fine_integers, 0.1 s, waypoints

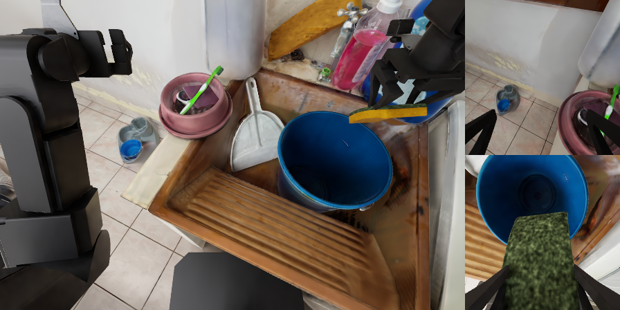R 474 -261 465, -5 -2 -100, 5 -100 2, 65. L 583 272 500, 88 0 -48, 0 -100 -1, 100. Base. Camera 216 24 742, 49 0 -87, 0 -100 0
47408,-26083,46529,31185,792,-865,6464,58316,27163,49964,-26930,40,-16051,9951,0,0,0

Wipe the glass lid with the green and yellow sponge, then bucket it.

47339,-26050,46534,31210,778,-918,3846,58318,27169,49964,-26951,15,-16025,9940,0,0,-1
